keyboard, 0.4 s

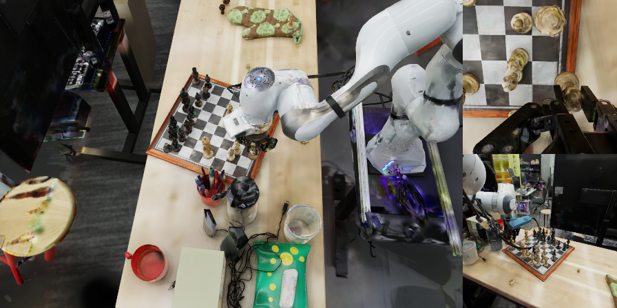R 60 983 520, 0 100 0, 93 0 -37, 25. Camera 1101, -1 89 46, 100 1 0

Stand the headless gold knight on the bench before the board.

> d27 f1 s12 e16 x25
